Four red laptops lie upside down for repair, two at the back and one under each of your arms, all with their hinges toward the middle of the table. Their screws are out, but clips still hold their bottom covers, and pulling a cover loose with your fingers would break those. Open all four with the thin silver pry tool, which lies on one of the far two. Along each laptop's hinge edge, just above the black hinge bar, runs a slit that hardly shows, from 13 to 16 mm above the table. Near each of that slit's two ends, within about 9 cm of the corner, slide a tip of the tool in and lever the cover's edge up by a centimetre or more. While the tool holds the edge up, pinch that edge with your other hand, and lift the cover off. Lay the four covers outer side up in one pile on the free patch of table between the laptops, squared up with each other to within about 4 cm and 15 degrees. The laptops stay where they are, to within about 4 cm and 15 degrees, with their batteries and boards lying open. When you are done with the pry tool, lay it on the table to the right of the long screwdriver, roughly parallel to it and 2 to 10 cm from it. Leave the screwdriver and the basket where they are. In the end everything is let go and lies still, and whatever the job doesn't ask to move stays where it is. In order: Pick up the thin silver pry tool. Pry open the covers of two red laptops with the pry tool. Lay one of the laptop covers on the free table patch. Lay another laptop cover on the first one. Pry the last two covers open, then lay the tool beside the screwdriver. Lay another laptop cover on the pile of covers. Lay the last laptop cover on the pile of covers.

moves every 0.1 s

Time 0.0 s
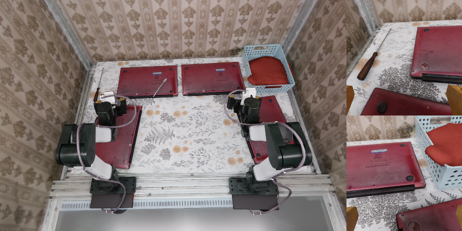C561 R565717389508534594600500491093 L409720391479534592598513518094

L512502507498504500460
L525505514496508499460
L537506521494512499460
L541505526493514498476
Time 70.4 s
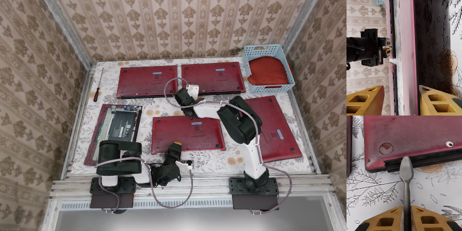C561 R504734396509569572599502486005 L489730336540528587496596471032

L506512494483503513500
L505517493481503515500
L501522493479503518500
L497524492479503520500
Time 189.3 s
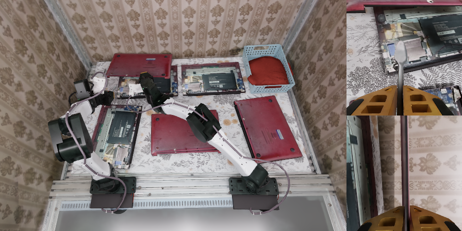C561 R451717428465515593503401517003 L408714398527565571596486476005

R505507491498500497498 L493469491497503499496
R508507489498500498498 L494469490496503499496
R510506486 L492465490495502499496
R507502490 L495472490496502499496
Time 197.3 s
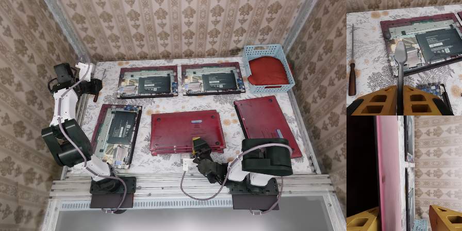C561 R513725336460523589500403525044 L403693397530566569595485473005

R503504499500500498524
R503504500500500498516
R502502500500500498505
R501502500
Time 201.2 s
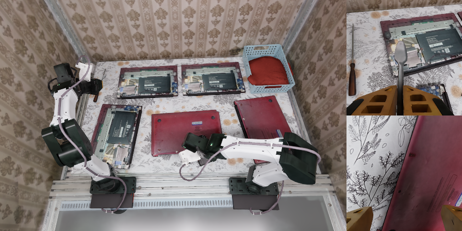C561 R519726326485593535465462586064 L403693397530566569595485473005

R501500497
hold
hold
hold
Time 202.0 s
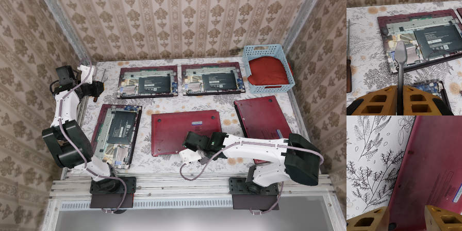C561 R519721325484593534466462586032 L406696394531567567595483472005

R526470511503509498500 L545503483502508501496
R535477513503511495500 L544500484503508501496
R542487516504514493500 L542502485503507501496
R546491519506516493500 L540504485502507501496
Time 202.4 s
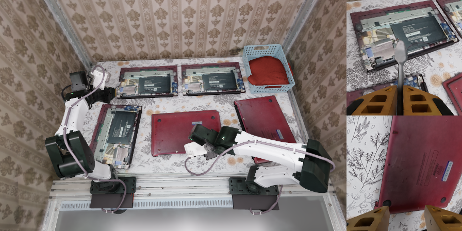C561 R526713328486592537475460588032 L420698387538567564591484463005

R549494521507517493500 L541505485502507501496
R538499516506513493500 L528501491502504501496
R540504515505513492500 L528501491502504501496
R544507516505514492500 L530502490502504501496
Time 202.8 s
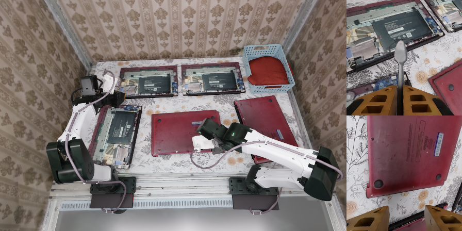C561 R534709332492590544487456589032 L430700383542567561589484456005

R552507519506517492500 L538505485502506501496
R541507514505512492500 L529502489502505500496
R540507513505511491500 L527501491502504500496
R542507514505511491500 L530502490503504500496
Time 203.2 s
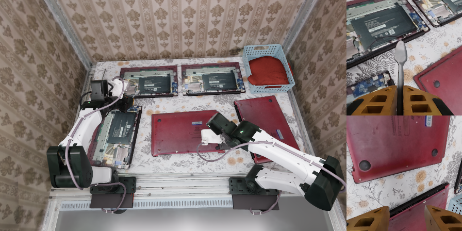C561 R544709336500588548499452588032 L440703378546567558585484450005

R550507517506515491500 L538505485502506501496
R538505514505510492500 L530502489502504500496
R536505515505510492500 L527500492503503500496
R538505517506511492500 L530502491503503500496
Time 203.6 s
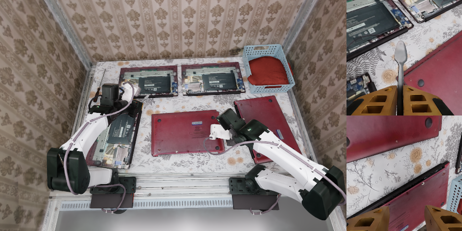C561 R555709339509586550509449586032 L450705373551567555581484444005

R546504520507514493500 L537504487502505500496
R534503517507510494500 L529501490502504500496
R532501519507509494500 L527501492503502500496
R534501520507510494500 L530502491503503500496
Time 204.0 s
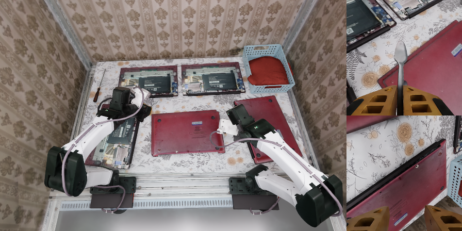C561 R564708343518583552518445582032 L460707369554567551577485438005

R544502523508514493500 L538504486503505500496
R533503518507510494500 L528501491503503500496
R532502518507509494500 L527502493503502500496
R535501520507511494500 L530504492503502500496
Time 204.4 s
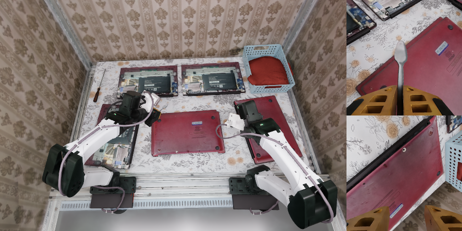C561 R573708347526580554527441576032 L470708364558566548572486433005

R544501522508514494500 L538507488502504500496
R533503518506510494500 L529508491501503500496
R533503519506510494500 L527510493500502501496
R536503520506511494500 L530510492501503501496
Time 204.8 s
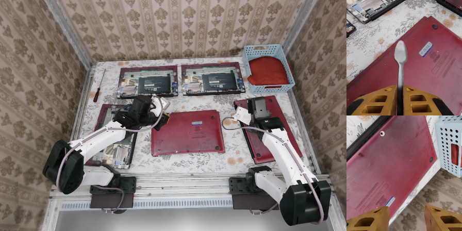C561 R582707351534577554535436569032 L479710359561566544568486428005

R546503522507515494500 L539512488501504501496
R535502518506511494500 L531508492501503500496
R534499519507511494500 L530506494502502499496
R538497521508512494500 L534503494503503499496
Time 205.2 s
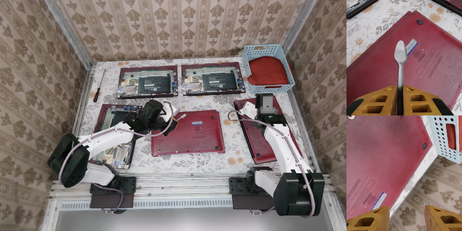C561 R589708355540575552541434563032 L488713355563567540563485424005

R547496523508516493500 L542505490503504499496
R537494520508512494500 L534502493502504499496
R537487522510512493500 L535497497503503498496
R541483524511513493500 L540493498505503497496
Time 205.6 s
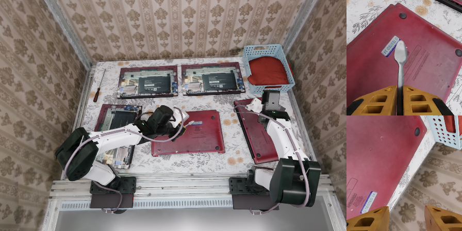C561 R599709359548573548548432555032 L497718349564568534558486420005

R549484526511517492500 L548496494505504497496
R540487521509513493500 L538497494504504497496
R535487518509512493500 L537497495503503497496
R534486516509512494500 L540496495503503497496
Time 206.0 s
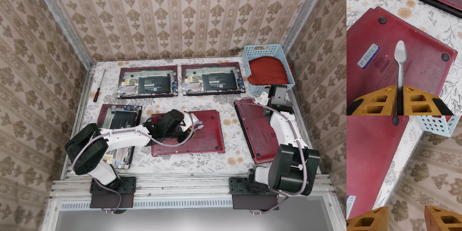C561 R607708364555570546552429547032 L507720345567568530552486416005

R538486517510514494500 L548498492504504497496
R531488514508512494500 L539498492503504497496
R523491509507509495500 L538499492503504497496
R516492506506506495500 L540500492503504497496
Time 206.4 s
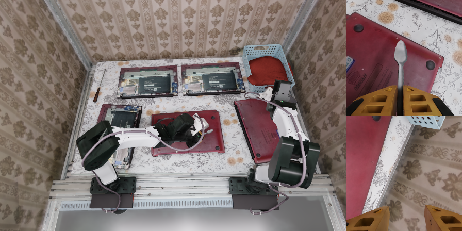C561 R611707367559568544554426541032 L517722341569567526546486412005

R515494505505506495500 L549501490503505497496
R515494505505506495500 L539500490503504498496
R515494504505505496500 L538500490503504498496
R513495504504504496500 L540501490503504498496
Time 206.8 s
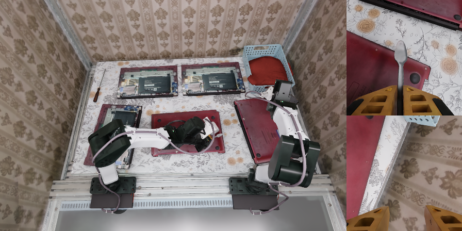C561 R613706367561566544553425538032 L527723337571567522540487409005

R509496503503503497500 L548504487503505498496
R504498503 L538504488502504498496
R501499502 L537505488502504498496
L539505488502504498496
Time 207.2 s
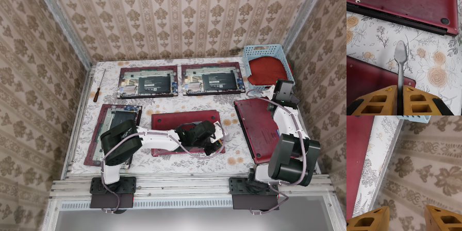C561 R615705368564563544552422535032 L537725333573566518535487407005

L547506486502505498496
L547511481502507499496
L541514482502506500496
L534515486501505500496
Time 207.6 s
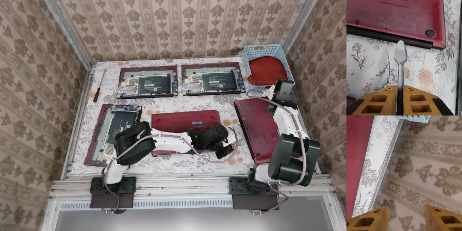C561 R615705368564563544552422535032 L549727329575565514529487405005

L526514489501504501496
L522514490501504501496
L519514490502503501496
L517515490502504501496
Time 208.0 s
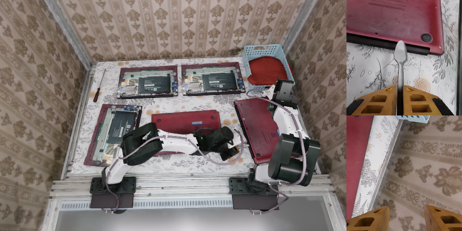C561 R615705368564563544552422535032 L554731328575565512527487405005

L515515490502504501496
L515513491502503501496
R499502499 L515509492502503500496
R499502499 L514509492502503499496
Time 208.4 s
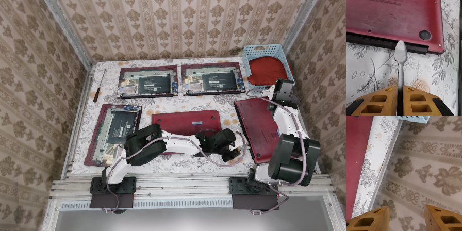C561 R615705368564563544552422535032 L556733327575566511526487404005

L512511493502503500496
L511512493502503500496
R499502499 L511510494502503499496
L512506494502503499496
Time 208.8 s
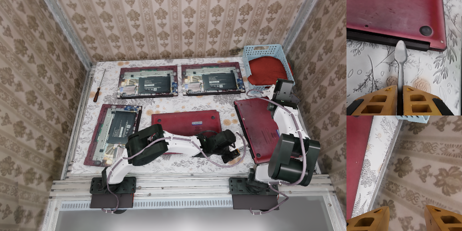C561 R615705368564563544552422535032 L556735326574567511526487404005

L512504494502503498496
L511504494502503498496
L511504494502503499496
L511505493502503499496
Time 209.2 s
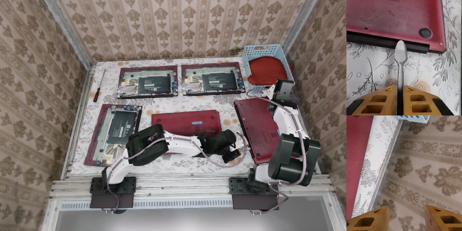C561 R615705368564563544552422535032 L557735326574566511525488404005

L509504494502502499496
L505502495
L503499499
L502497502
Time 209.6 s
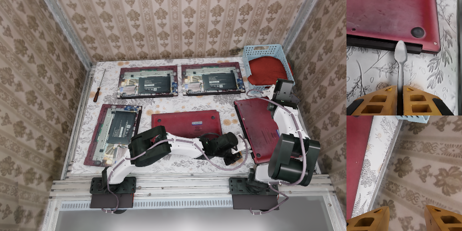C561 R615705368564563544552422535032 L559737324575565510523488403005

L501498503
L500500503
L499501502
L499501502
L499502502
L499501501
L499501501
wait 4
L499504500500500501496
L498507500499500502496
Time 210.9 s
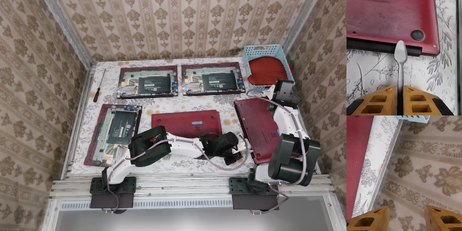C561 R615705368564563544552422535032 L559736324575565510523488403005

L498508500
L498509500
L498508499499500502496
L499506499
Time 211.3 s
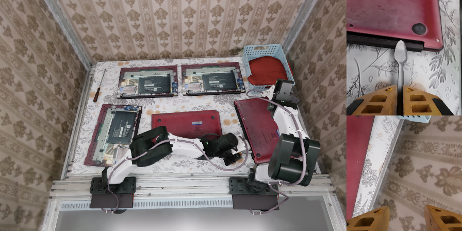C561 R615705368564563544552423535032 L559739324574566510523488403005

L499504499
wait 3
L499502499
L499504499
L502504499
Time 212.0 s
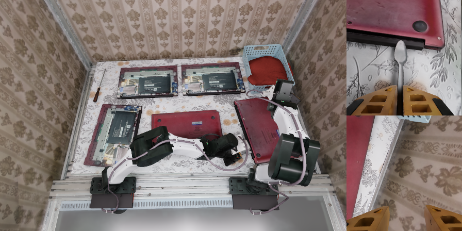C561 R615705368564563544552423536032 L558740324574567510523488403005

L504504500
L506501501
L505500501
L503498501500500500496
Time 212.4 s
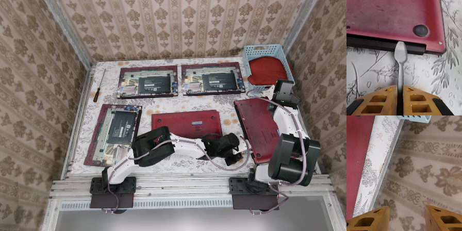C561 R615705368564563544552423536032 L560740325575566510523488403005

L501498500
hold
hold
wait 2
L501498500
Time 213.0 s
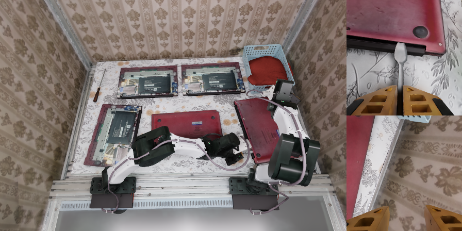C561 R615705368564563544552423536032 L561740325574566510523488403005

L503497501500500499496
L506497501
L509498502
L511498502500500497496
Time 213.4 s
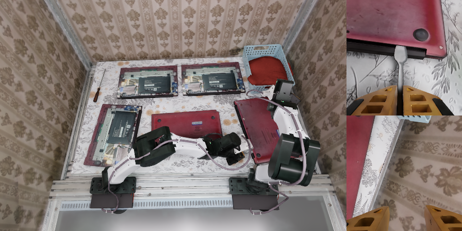C561 R615705368564563544552423536032 L562740325574566510523488403005

L511499503
L510500502
L510500501
L507500501
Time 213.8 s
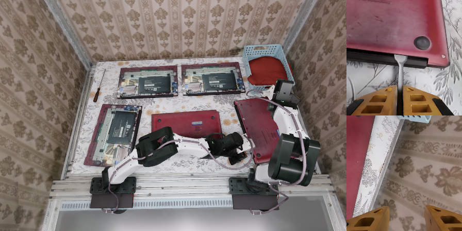C561 R615705368564563544552423536032 L565740326575565510523488403005

L504500500
L502498500499500502496
L502497500499500504496
L501496500498500507496
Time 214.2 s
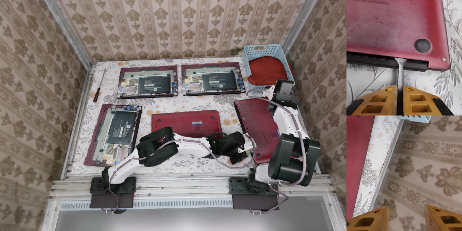C561 R615705368564563544552423536032 L566740326573567510523488403005

L501495500498500509496
L501494500498500511496
L501494500498500511496
L500494501499500510496
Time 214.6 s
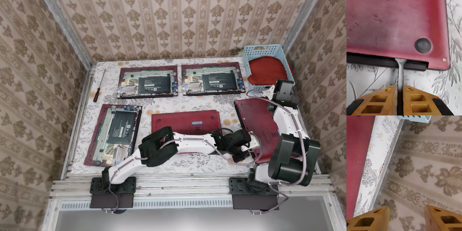C561 R615705368564563544552423536032 L566738326565575507524488404005

L499493501499500509496
L499493502500500506496
L499492501500500504496
L499492501
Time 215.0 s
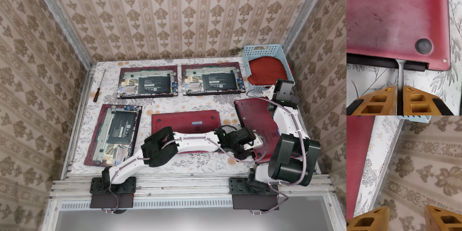C561 R615705368564563544552423536032 L566736326560579506525488404005

L499492501
L500493501
L500493501
L501494501
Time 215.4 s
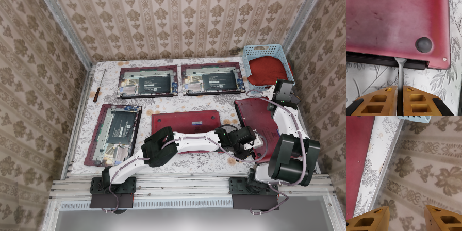C561 R615705368564563544552423536032 L566736326559580506525489404005

L501494501
L501494501
L501494501
L501494501
L501494501
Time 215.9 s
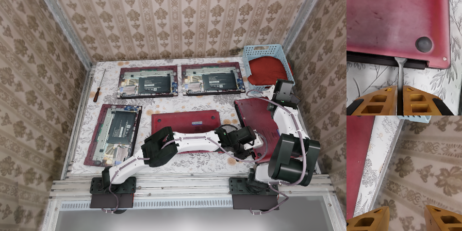C561 R615705368564563544552423536032 L566735326559581506525489404005

L501494501
L501494501
L501495501
L502495501
L502495500
L502495500
L502495501
L501496501
L501496501
L502496500
L501496500
L501496501
L501496501
L501496501
L501497500
L501497500
L501497500
L501497501
L501497501
L501496501
L501495500
L502495500
L501495501
L501495501
L501495501
L501496500501500497496
L501497500501500496496
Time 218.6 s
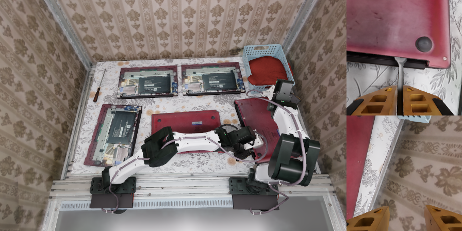C561 R615705368564563544552423536032 L566735326559580506525489404005

L501501500501500494496
L501503500502500492496
L500506500502500491496
L500508500501500490496
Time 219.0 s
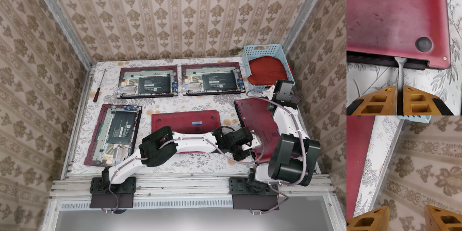C561 R615705368564563544552423536032 L566736326565576508524489404005

L500508500501500493496
L500509499501500493496
L499511498500501493496
L498511498500501494496
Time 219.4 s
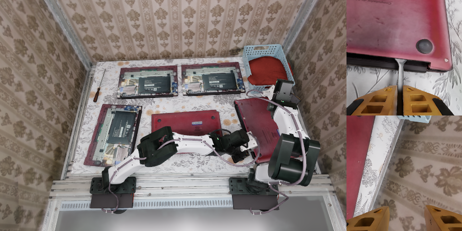C561 R615705368564563544552423536032 L566738327570570510524489403005

L498511497499501495496
L497513496499501496496
L496512496499501498496
L495512495
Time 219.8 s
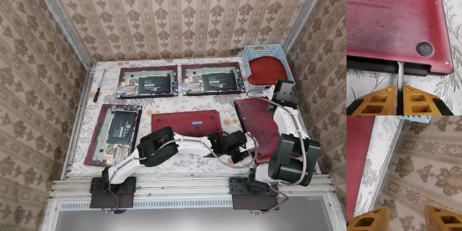C561 R615705368564563544552423536032 L567738327574566511523490403005

L494511495
L494511495
L494511496
L494511496498501501496
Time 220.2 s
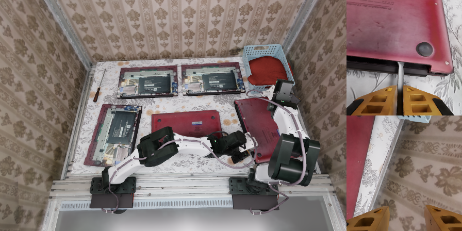C561 R615705368564563544552423536032 L567738327575565511523490403005

L494511496498501502496
L494510496497501503496
L495510497498501503496
L495509497498501503496
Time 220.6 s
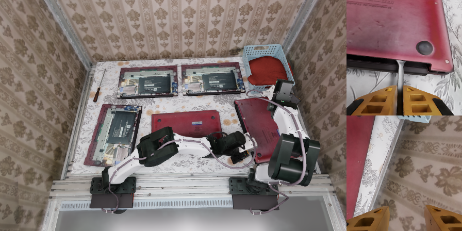C561 R615705368564563544552423536032 L567739327575565511523490403005

L495509497498501503496
L496507497498501502496
L497506498
L497506498
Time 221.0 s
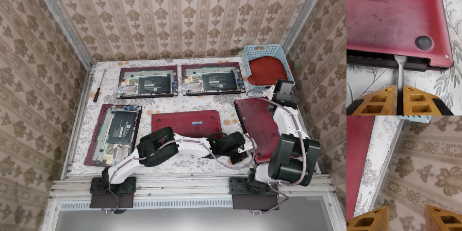C561 R615705368564563544552423536032 L566740326575566510522489403005

L498504499
L498504500
L498503500
L498503500
L498503500
L499503501
L499503501
L499503500
L499503500
L499503500
L499503500
L495502499
L491502499
L486502497
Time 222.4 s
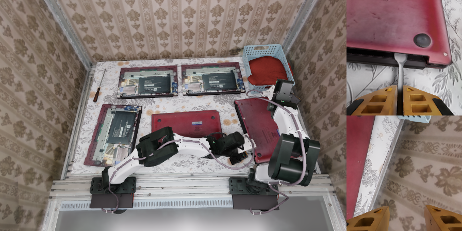C561 R615705368564563544552423536032 L565740325575566509522488403005

L483501497
L481500496
L481500496
L481497497500499501496
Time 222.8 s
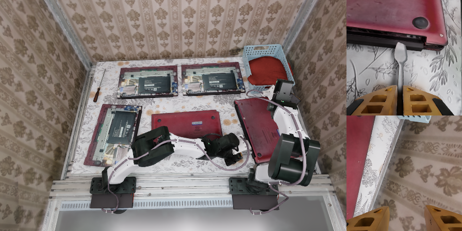C561 R615705368564563544552423536032 L559740324574567509522488403005

L482495498
L484488507
L487478516501499500496
L495471532501498499496
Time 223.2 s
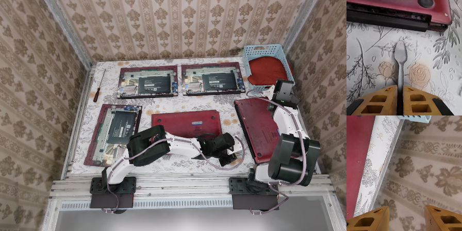C561 R615705368564563544552423536032 L553740325570571509524488404005

L499469542502498498496
L503473544503499498496
L506477544503500498496
L506484543503501498496
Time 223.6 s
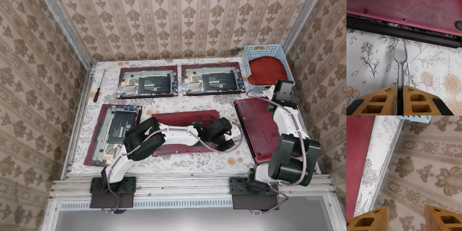C561 R615705368564563544552423536032 L551733339570570512529488405005

L506491543503502499496
L505501532503502501496
L503510532502502502496
L502516533501503504496
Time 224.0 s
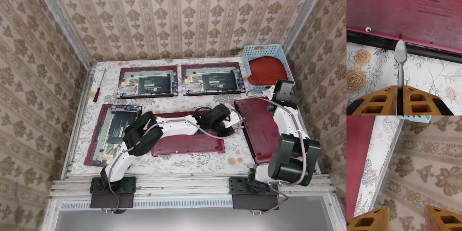C561 R615705368564563544552423536032 L552729351571569515531489406005

L503516540501502504496
L503512533502502503496
L501510532502502502496
L502510527501502502496
